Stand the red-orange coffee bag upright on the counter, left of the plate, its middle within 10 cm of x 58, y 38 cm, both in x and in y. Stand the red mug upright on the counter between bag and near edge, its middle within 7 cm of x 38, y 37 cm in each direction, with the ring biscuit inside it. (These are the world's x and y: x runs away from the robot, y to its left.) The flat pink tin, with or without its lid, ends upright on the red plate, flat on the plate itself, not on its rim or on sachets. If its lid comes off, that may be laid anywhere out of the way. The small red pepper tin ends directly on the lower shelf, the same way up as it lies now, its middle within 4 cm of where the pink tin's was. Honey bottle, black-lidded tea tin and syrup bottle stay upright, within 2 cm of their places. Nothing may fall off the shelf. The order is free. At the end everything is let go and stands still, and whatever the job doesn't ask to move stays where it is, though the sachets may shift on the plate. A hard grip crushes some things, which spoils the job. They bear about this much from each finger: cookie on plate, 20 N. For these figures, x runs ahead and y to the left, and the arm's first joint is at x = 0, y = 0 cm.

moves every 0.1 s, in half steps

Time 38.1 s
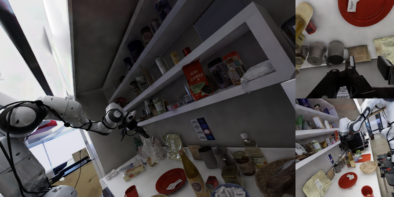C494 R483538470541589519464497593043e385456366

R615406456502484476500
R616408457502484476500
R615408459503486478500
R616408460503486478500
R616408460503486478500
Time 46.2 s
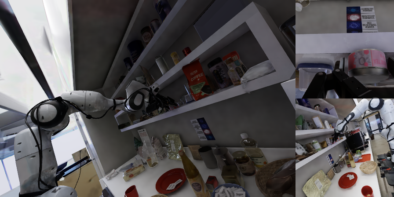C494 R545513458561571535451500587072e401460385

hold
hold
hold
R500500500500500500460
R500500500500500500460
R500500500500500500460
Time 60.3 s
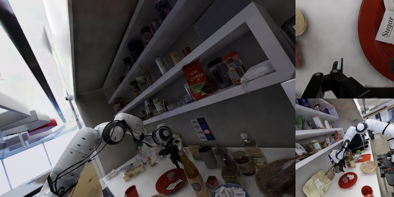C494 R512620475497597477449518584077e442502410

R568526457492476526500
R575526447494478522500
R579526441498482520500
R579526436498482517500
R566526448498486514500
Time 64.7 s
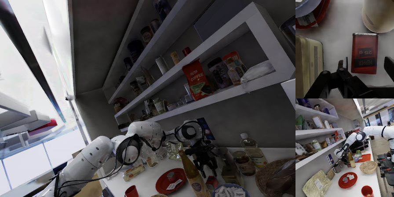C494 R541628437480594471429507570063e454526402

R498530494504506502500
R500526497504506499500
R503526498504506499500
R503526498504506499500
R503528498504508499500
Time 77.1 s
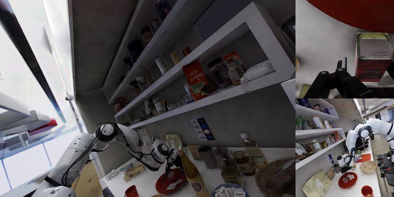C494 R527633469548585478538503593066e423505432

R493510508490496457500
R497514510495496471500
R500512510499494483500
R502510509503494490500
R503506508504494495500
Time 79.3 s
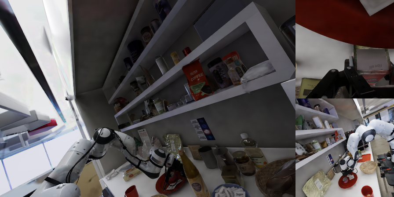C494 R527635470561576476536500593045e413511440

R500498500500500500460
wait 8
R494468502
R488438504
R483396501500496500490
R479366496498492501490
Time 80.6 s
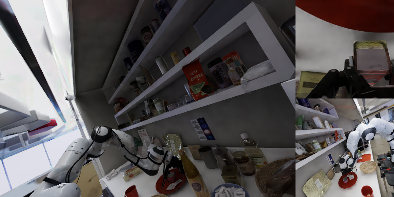C494 R527626472563575478535498593045e411506438

R481348482495480504490
R484344469495472506490
R488346459495464506490
R491350456498460507490
R491352456498456507490
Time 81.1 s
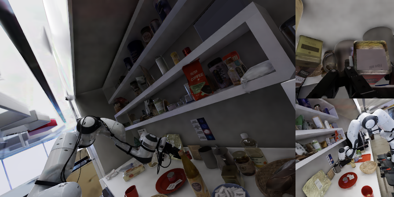C494 R528598468567574488518499598045e407485427

R491352459498456507490
R492350463498456507490
R493348465499458506490
R496344462498460504490
R496344462500462503490
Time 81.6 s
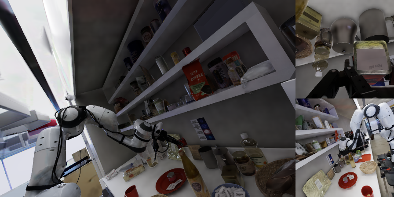C494 R529571461566575504495500600045e405468406

R495342464500464503490
R495342461500468503490
R492342458497474502490
R491344456495476504490
R490346455495480504490
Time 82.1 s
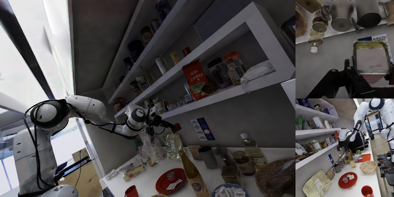C494 R530543454565574516478499597045e400459383

R489348453495482504490
R492348453497484502490
R494346454497484502490
R506344459497484502490
R517344466496484501490
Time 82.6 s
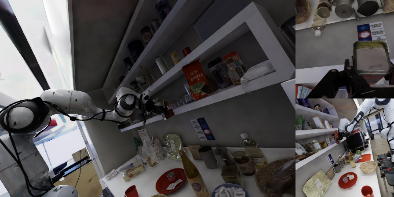C494 R529516446563575522469498595045e393457369

R542384495496488501490
R566426522496492501490
R586462545494494502490
R595488557493496501490
R598500561490498497490
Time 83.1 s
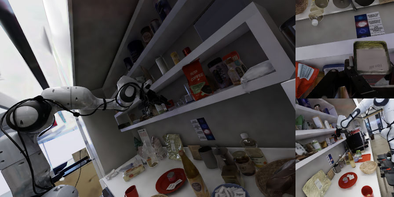C494 R537506447560575526465496594045e395457373

R588502558490498497490
R579500550492498496490
R569494540492498496490
R558496526493498498490
R546498520493498498490
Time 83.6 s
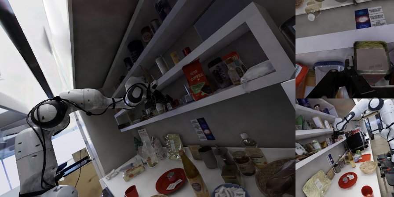C494 R547509454561576524466498594045e402460386

R538500516496496498490
R534502517
R532502518
R532502518
R529500521
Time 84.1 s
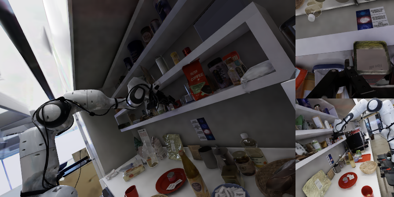C494 R549511454561576523466499594045e404461389

R528494519
R525494519
R522494516
R521494517
R521494517
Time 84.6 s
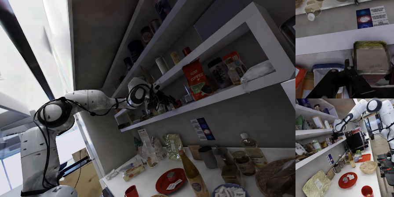C494 R550511455561576523466499594045e404462390

R521494517
R518494514
R515494509
R508494504
R503494500
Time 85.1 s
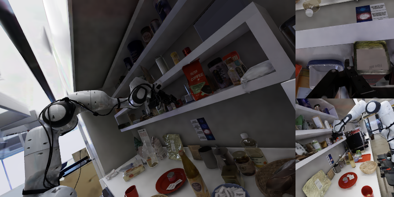C494 R553511457561575523464500593045e406463393

R499496498
R496498498
R493500498
R493502498
R493502498
R493502498
R493502498
R494500499
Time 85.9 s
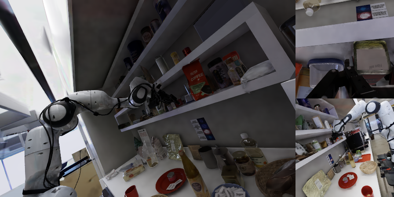C494 R553511457561575523464500593045e406463393

R494500499
R494500499
R494498499
R494498499
R494500499
R496500498
R497502500
R497504500
R497504500
hold
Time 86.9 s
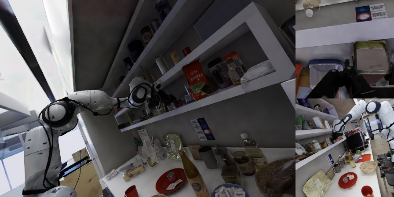C494 R552511456561576524464500593045e406463392

hold
R500498500500500500515
R500498500499500498515
R500498500499500498515
R502500499499502498509
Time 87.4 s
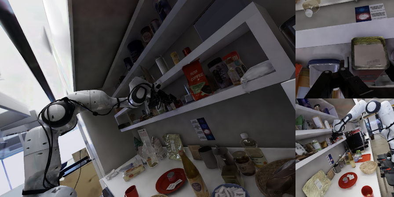C494 R552510457561576524464499593060e406463392

hold
R503502498
R503502498
hold
hold
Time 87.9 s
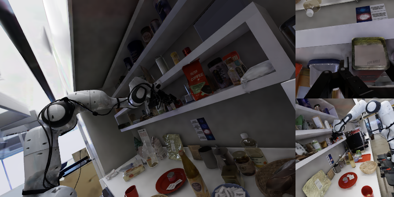C494 R552511456561576523464500593060e406463392

hold
hold
hold
hold
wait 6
R482476494
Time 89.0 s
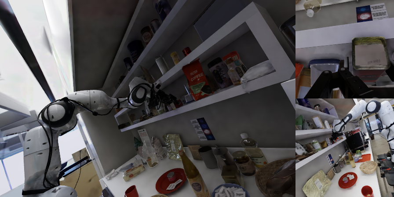C494 R552510456562575523465500594060e405462391

R462450487
R439414471506504501500
R419390454510506503500
R431402434520516502500
R449422421528526501500
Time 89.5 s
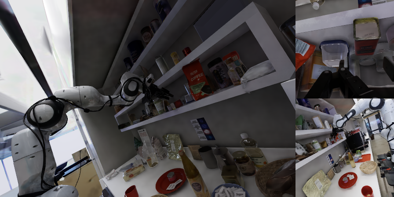C494 R546494451567571522472497596060e400459382

R474452418533532497500
R494472421534536491500
R509478427533536484500
R517480428530536479500
R519476427527536476500
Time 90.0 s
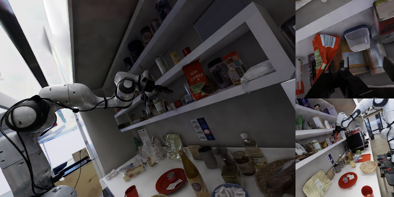C494 R548487436578560517494480598060e395457371

R519472427526536475500
R511478449518526481500
R510476451514524482500
R510476454511522484500
R513474452509522483500
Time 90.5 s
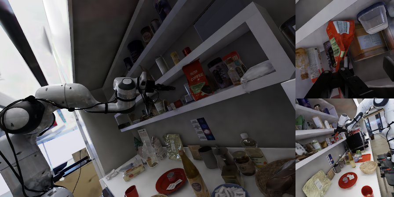C494 R552484426588547508508470595060e394457369

R511476456507518487500
R510478461506516488500
R509478465504514489500
R509476470501514489500
R509476470500514490500
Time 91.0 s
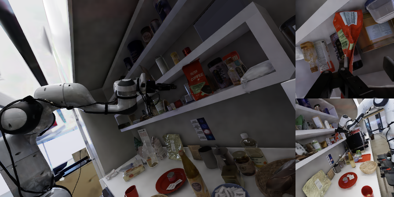C494 R554483421592540502513467593060e394457369

R511474469500514490500
R513472467500514490500
R513472467499514493500
R512474473498512494500
R510476477499510496500
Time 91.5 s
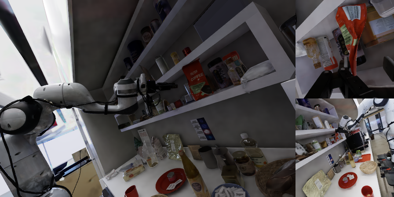C494 R554482419593537499514465593060e394457369

R510478480498510497500
R508478481498510497500
R508478481498508497500
R508478481498508497500
R506482485499508498500
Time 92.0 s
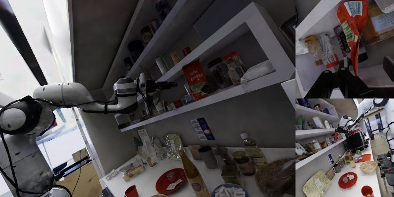C494 R555481417593536497516465592060e394457369

R505488491
R503496498
hold
R503504500
R503504500
R501504502
R501504502
R501504502
R501504502
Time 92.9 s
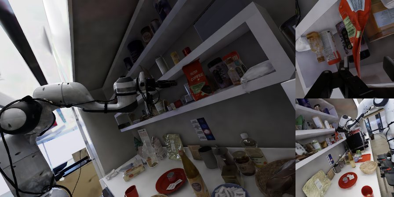C494 R555480416593535495518466592060e394457369

hold
hold
hold
hold
hold
R525506490500496500494
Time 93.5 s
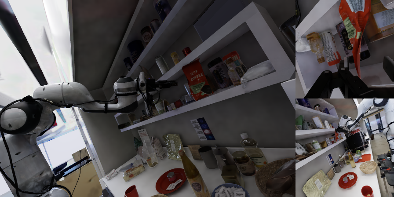C494 R556480416593536495519465592059e395457370

R551514481500492500494
R578522480497490500500
R595526482494490499500
R581518493493490498500
R578516503494492495500
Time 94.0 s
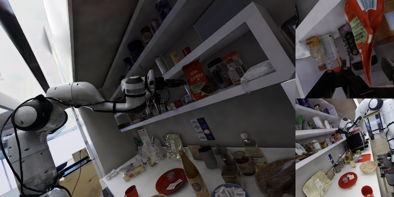C494 R567485412593538498517464592054e402459375

R570510509494494495500
R566508507494494495500
R556504507494494495500
R549502505494494495500
R542498505494494495500
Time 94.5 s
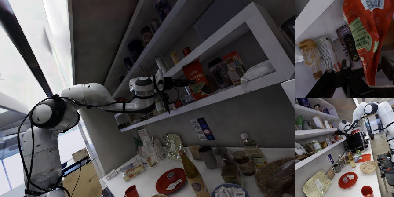C494 R577489412593537498517464592054e411462381

R535496506495494496500
R529496505495494496500
R525496506495494496500
R525496506495494496500
R522496506495494496500
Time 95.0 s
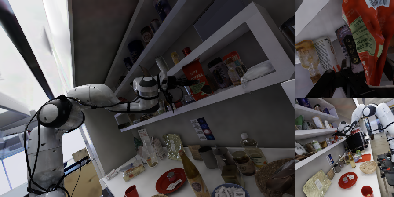C494 R581490412593537497517464592054e415465384

R521494507495494496500
R515492506495494496500
R509490505495494496500
R506488505495494496500
R504488505495494496500
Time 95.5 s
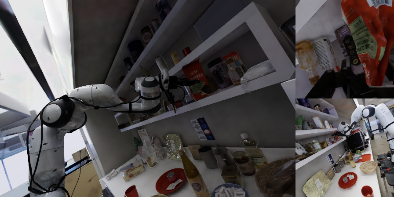C494 R583491412593537497517464592054e417466384

R504490505495494496500
R504490505495494496500
R502492503496496498500
R501496502
hold
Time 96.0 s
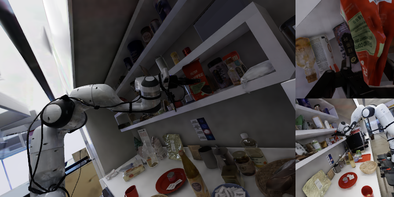C494 R584490413593536499514466593054e417466384

hold
hold
hold
R500500500500500500460
R500500500500500500460
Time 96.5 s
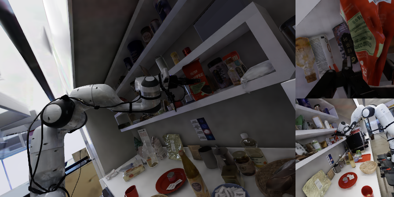C494 R584490413593536499514466593046e417466384

R500500500500500500460
R500500500500500500460
R500500500500500500468
R500500500500500500477
R499500498500500500479
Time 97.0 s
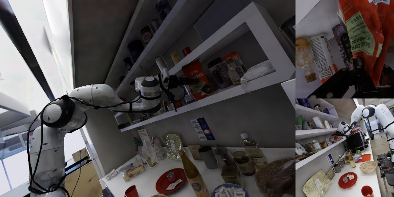C494 R584490413593535499514466593020e416466384

R500500500500500500479
R500500500500500500479
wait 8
R478500497
R455500494
R425500492
R398502486
R378502481505500504490
R369504475508502504490
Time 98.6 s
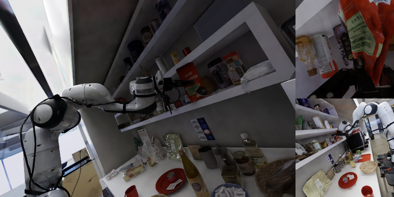C494 R574488413594533500511469594020e409462381

R365506471506504505490
R365508471506504505490
R390510476506504505490
R391514484508506504490
R387518489505506504490
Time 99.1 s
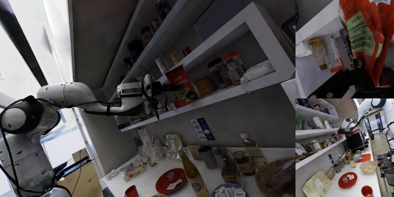C494 R558488411594534500512468594020e396457369

R380520492505506504490
R400514492506506501490
R405522505506508501490
R411534519506510501490
R410546534504512499490
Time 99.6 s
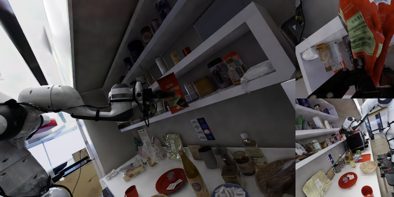C494 R543492414593536498514468593020e386456361

R430536527504510499490
R438536531503512498490
R442536533503512498490
R439542542505514496490
R449532532504512495490
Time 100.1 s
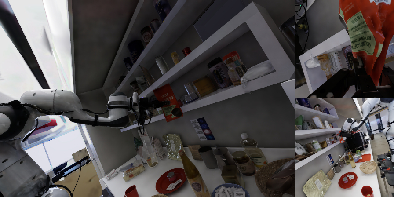C494 R534501424592538494519468593020e384456361

R450534534504512495490
R451536535504514495490
R448542543504514495490
R459532535502512493490
R461534538502512493490
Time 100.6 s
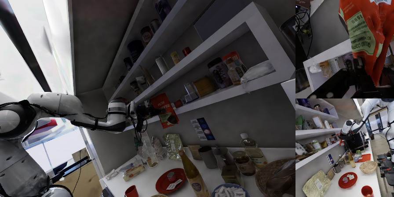C494 R526509434592538489524468592020e384456364

R461538541504514495490
R456544547504514495490
R463534537504514495490
R462536540504514495490
R461538541504514495490
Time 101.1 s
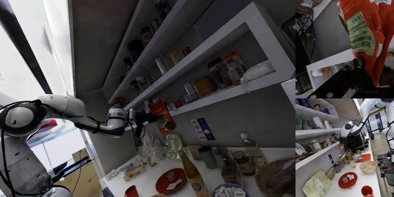C494 R519517444592537485528468591019e386456370

R457542549504514495490
R465532537504512495490
R465532540505514494490
R466530544505514494490
R463532554505514494490
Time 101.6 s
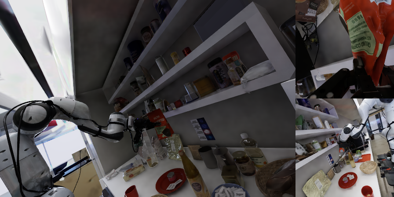C494 R511526453591538481532469589019e388456377

R472522545505512494490
R471524548504512492490
R470526549504512492490
R465532555504512492490
R473522544504512492490
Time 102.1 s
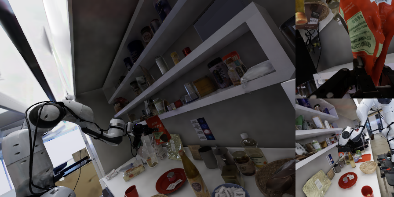C494 R504534464590538478535469588019e391458385

R473524547504512492490
R471526551504512492490
R464530558504510492490
R472520545504510492490
R471522548504510492490
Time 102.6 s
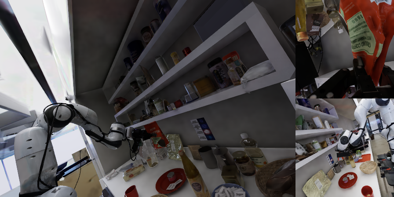C494 R498543474589539475538469587019e393461395

R471522551505510491490
R466528557505510491490
R472518545504508489490
R471520548503508490490
R469522552503508490490
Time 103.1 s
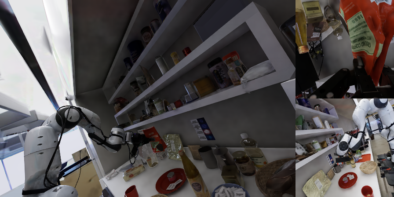C494 R491551484589539474539469587019e395464404

R464526558504508489490
R473516547504508489490
R471520551504508489490
R469522552505508491490
R466526560505506491490
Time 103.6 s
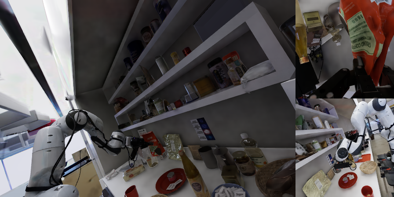C494 R484559494588539474539469587019e396470413

R473516547504506489490
R470518549504506489490
R468520553504506489490
R464524561504506489490
R471514548504506489490
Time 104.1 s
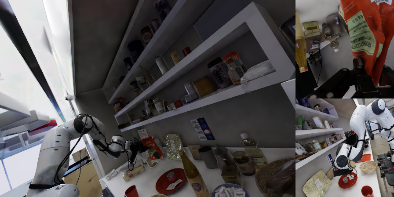C494 R477567504589539475538470587019e396476422

R471516551504506489490
R469520555504506489490
R465524563504504489490
R473514549504506489490
R469516552506506488490
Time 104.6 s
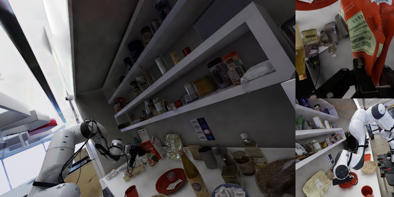C494 R471575514589539476537470588019e395485431

R469518555507506489490e473554549
R464524564507504489490
R471512551506504488490
R471514553505504486490
R472516555505504486490
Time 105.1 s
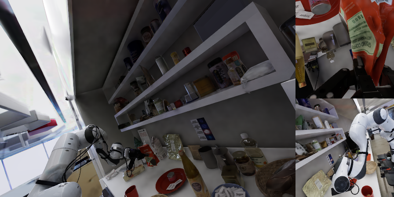C494 R464584524589540477536470588019e393494438

R468522563504504489490
R477512551504504489490
R478522547503504488490
R480532543501504489490
R479546544501504489490
